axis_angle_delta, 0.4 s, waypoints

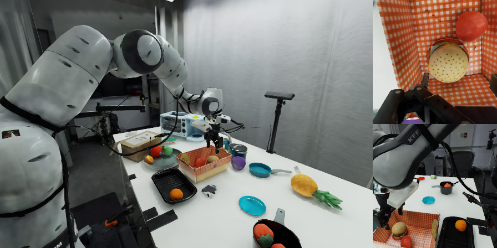R 693 143 113, 2 2 -100, 18 98 3, 81. Camera 107 -411 486, 57 78 -26, 80 -60 -3

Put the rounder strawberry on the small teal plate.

position: -2.5 1.3 1.6; rotation: -0.01 0.05 -1.00 26.6; gripper: 7.3
